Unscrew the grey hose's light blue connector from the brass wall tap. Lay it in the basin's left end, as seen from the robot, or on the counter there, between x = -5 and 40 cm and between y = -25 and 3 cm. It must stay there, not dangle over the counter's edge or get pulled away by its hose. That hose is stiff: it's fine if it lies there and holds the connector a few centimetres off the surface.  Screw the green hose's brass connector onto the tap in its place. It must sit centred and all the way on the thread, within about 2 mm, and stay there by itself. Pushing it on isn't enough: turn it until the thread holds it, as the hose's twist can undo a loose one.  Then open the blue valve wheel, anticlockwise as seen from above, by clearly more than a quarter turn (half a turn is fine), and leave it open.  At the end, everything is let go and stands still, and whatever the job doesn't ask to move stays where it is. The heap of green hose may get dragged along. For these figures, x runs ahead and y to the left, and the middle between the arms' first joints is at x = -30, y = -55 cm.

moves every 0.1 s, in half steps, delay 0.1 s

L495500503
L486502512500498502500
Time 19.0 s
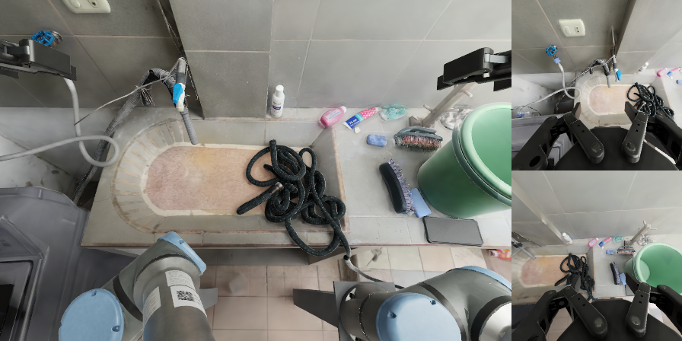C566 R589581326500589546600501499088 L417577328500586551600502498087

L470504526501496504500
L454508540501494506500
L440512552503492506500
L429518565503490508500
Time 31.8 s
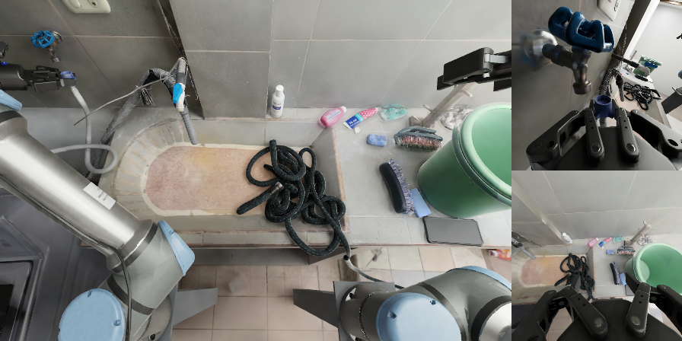C566 R589581326500589545600501499088 L360650395586541530543473414037

L566534418505526535490
L567540408505526539490
L568544402505528541490
L567546396504528543490
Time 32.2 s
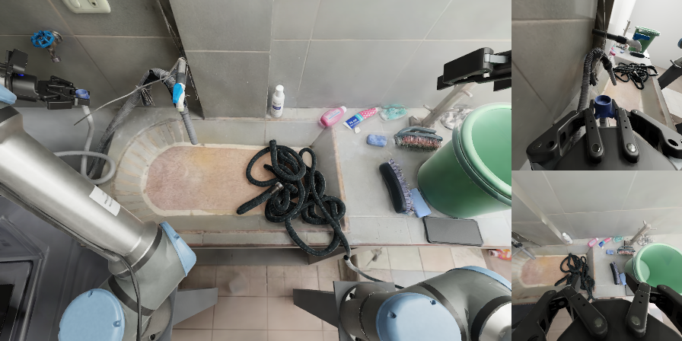C566 R589581326500589545600501499088 L372657379577561518533485407037

L565548394502526543490
L559550391502524543490
L555548392503522541490
L548546396503522539490
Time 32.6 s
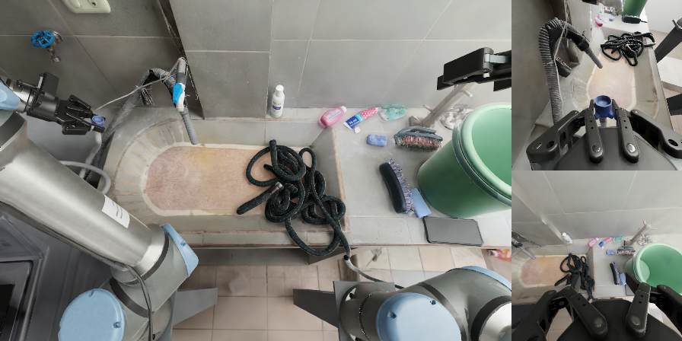C566 R589581326500589545600501499088 L383666359561579509521495402037

L543542403501518536490
L538536410501516534490
L533530422500512530490
L527524435501510524490
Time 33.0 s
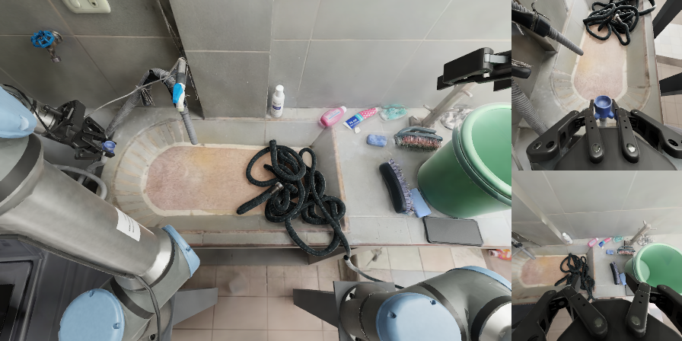C566 R589581326500589545600501499088 L391673342542591504511499401037

L519520452500508518490
L512512469501504510490
L506506487
hold
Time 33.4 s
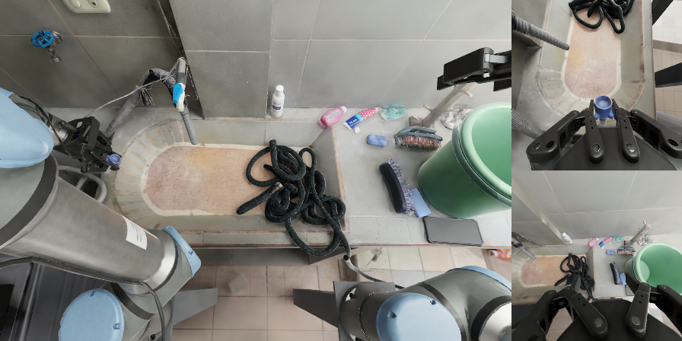C566 R589581326500589545600501499088 L394675336535594503508500400037

hold
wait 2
L500506502500500502490
L505522507497502504490
L514548514495502507490
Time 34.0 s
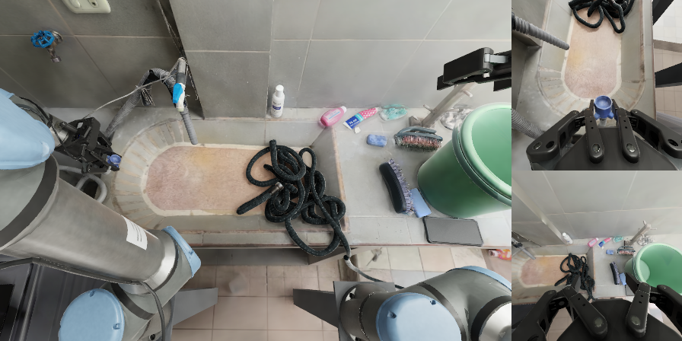C566 R589581326500589545600501499088 L393676336534594503508500400037

L526572520494502511490
L533588523494502513490
L543600522496502516490
L552606519496502518490
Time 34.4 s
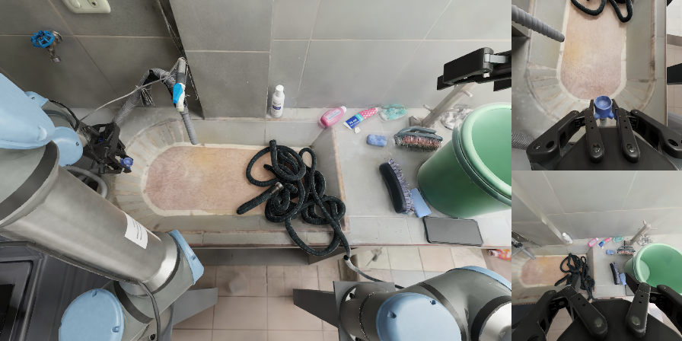C566 R589581326500589545600501499088 L399691340526597499507497400037

L561610514497500520490
L563606509497500520490
L566600503500500518490
L565588497500500516490
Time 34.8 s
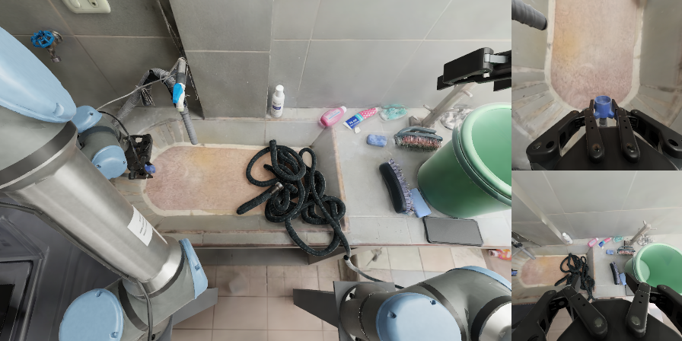C566 R589581326500589545600501499088 L409710342513599498508497400037

L560576492502500514490
L552560489502500512490
L540546489503500510490
L527528492501500506490
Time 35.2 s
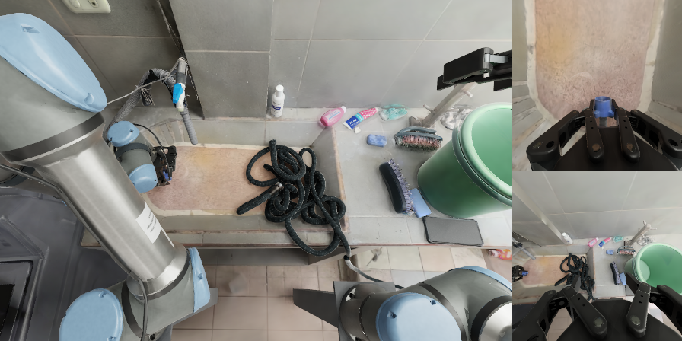C566 R589581326500589545600501499088 L419722341505600500508500400037

L513514496
L505504497
hold
hold
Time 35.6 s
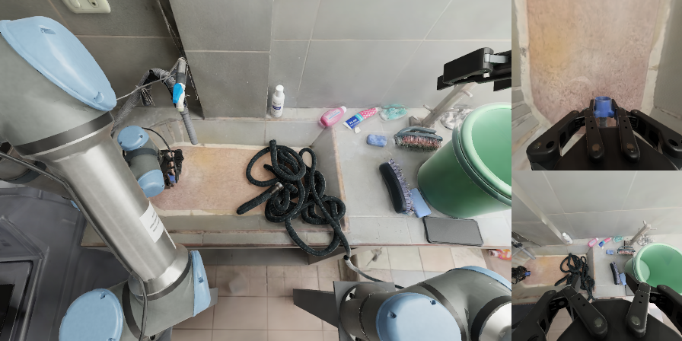C566 R589581326500589545600501499088 L420723341504600500508500400037

hold
L502500500500500500540
L502500500500500500540
L502500500500500500540
L502500500500502500536
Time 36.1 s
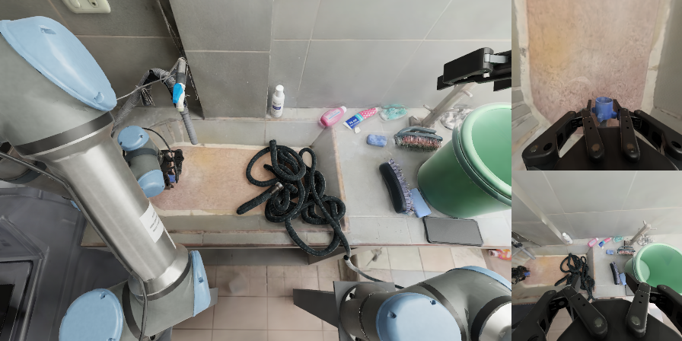C566 R589581326500589545600501499088 L420723340504600500508500400058

L502500500500500500523
L500500500500500500511
hold
hold
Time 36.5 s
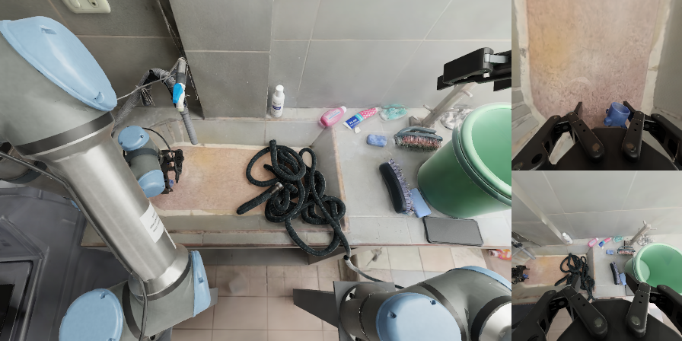C566 R589581326500589545600501499088 L420723340504600500508500400082

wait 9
L506500501
L517498506500498500500
L539494513500496500500
L560490522500492500500
L579484529500490502500
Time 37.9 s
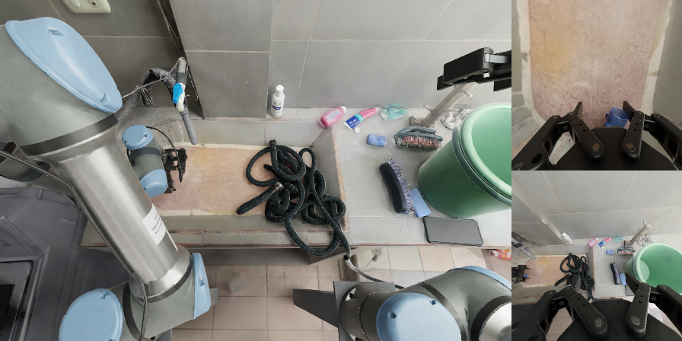C566 R589581326500589545600501499088 L426723342504600500511500401082

L597480531500486502500
L613478529500484502500
L628474523500484502500
L641472517500482502500
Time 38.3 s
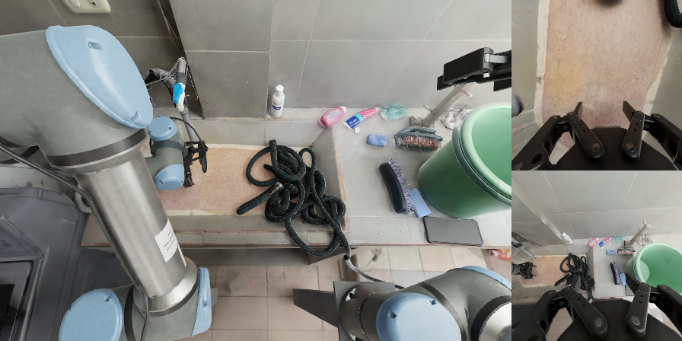C566 R589581326500589545600501499088 L445719347503600499520499402082

L650468510500482502500
L657468501500480502500
L661464490500482502500
L662464478502482500500
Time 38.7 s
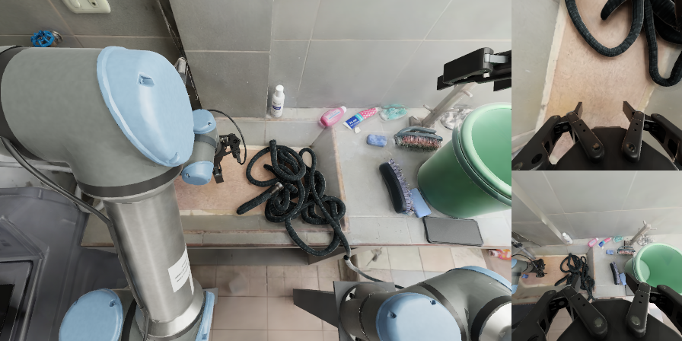C566 R589581326500589545600501499088 L473714347502600499532498405082

L658462469502482500500
L650464462502482500500
L639464456502484502500
L624468452502486500500
